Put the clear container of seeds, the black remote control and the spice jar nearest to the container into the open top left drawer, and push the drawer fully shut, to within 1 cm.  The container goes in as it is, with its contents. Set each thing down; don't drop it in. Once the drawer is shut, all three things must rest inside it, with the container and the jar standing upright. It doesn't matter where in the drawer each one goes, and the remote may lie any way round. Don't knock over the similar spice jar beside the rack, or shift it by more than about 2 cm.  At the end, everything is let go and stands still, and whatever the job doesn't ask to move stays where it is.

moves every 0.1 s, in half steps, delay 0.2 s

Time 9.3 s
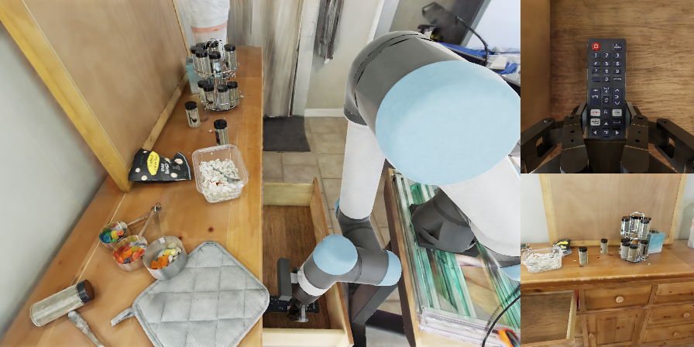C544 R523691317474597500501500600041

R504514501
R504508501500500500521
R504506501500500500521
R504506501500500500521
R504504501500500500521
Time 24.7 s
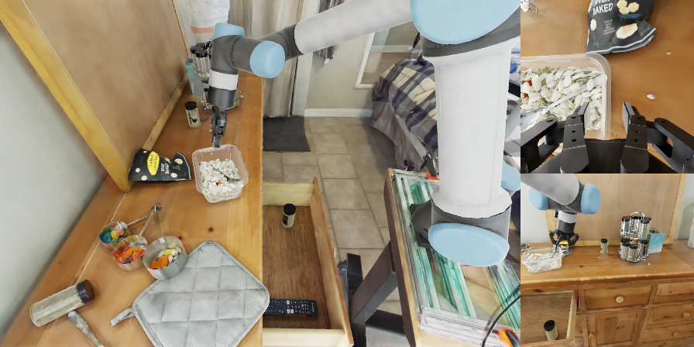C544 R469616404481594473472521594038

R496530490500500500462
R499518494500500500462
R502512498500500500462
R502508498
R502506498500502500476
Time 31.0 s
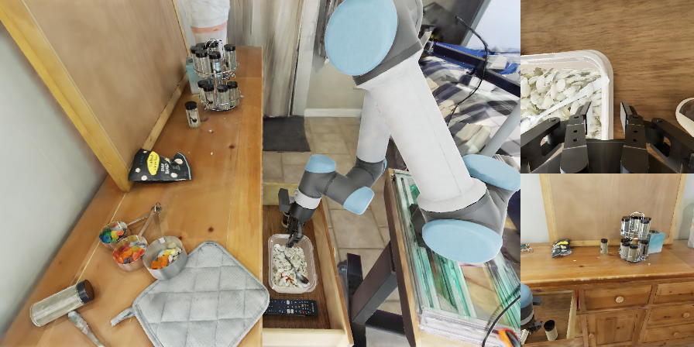C544 R526686366474594476501526597034

hold
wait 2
R510458511
R522416523
R536370523505498493500
R548340521511498482500
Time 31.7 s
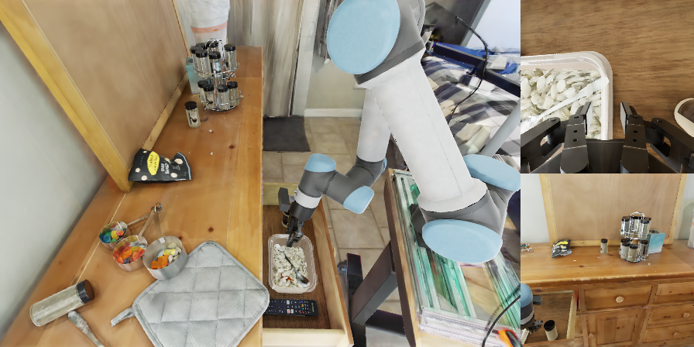C544 R526685366474594476501525597034

R577326516520496471466
R603322512526496459466
R652366516531494455466
R692410524533494450490
R707466530533494450480
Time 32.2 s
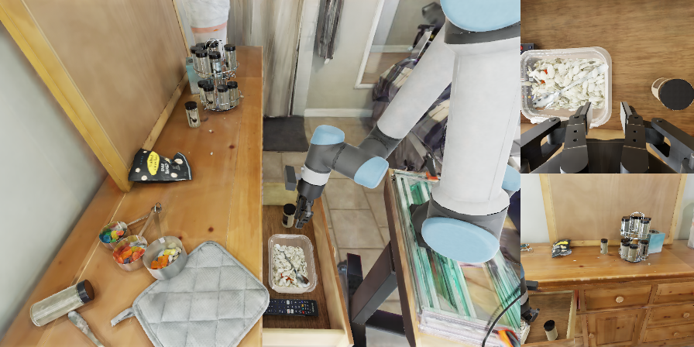C544 R534662370484597482502518598027

R708508534531494453494
R664568526521496468500
R618612518512498484500
R562630508505498495500
R520634501500500502499
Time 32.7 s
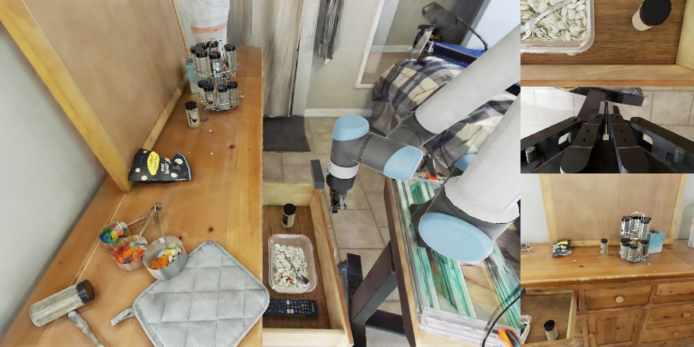C544 R562657375507600498501501600001

R479602495
R450568494499500504499
R440538493499500508499
R439516496500500512499
R417506497500500522499
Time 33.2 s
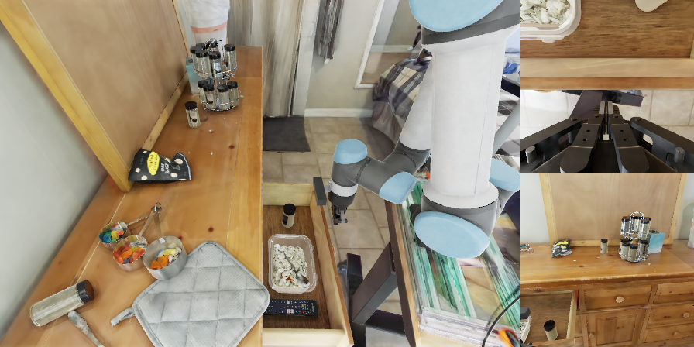C544 R564673376507600500501500600001

R396502496499500531499
R376500498498500541499
R362498496500500549499
R355496495499500559499
R353496493501500567499
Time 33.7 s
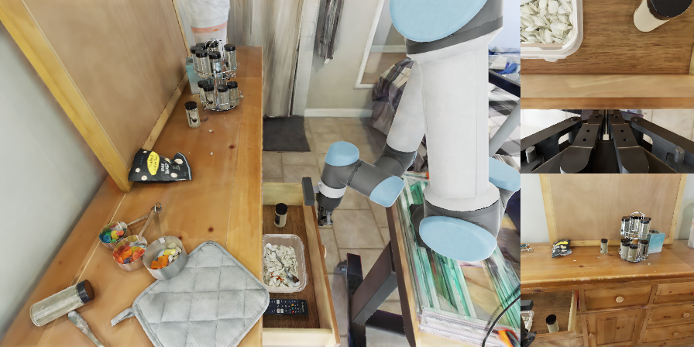C544 R551675376495600500501500600001

R353494493500498573499
R355494493500498575499
R355492493500498575499
R357492492500498575499
R357492492500500575499
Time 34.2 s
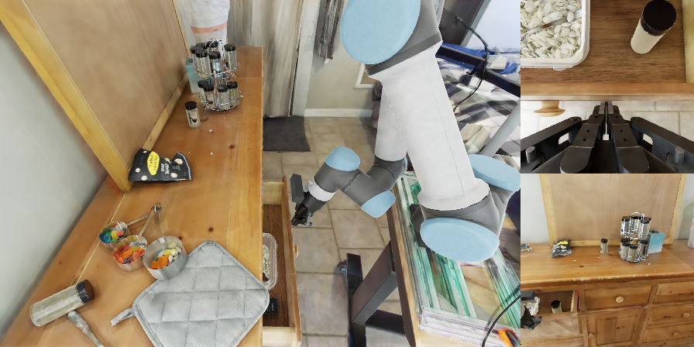C544 R529674375462592501501500600001

R359492492500500573499
R367492491499498571499
R375492492501498567499
R407496490500498551499
R438498492499498535499
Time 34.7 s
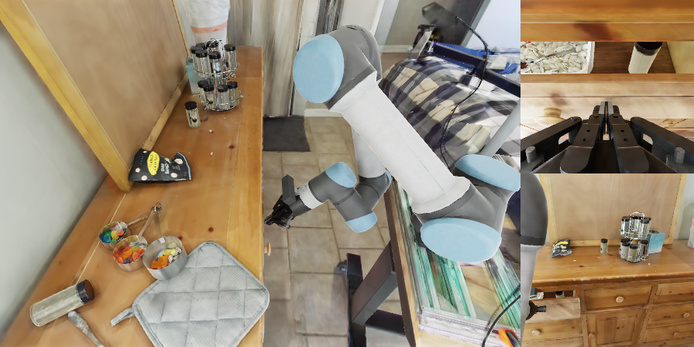C544 R507673376430571501502500600001

R464500492499498520499
R483502493500498510499
R493502493
R497502494
R499502494
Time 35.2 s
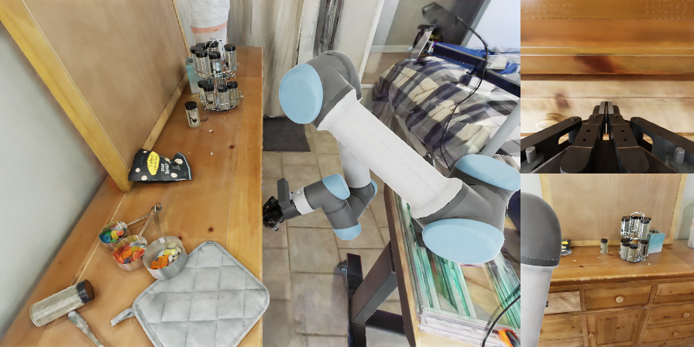C544 R497672375418558501501499600001

R499504494
R501504494
R501504494
R539482494497500482540
R578458496498500462540
R607442497498500448540
R625430498498500439540
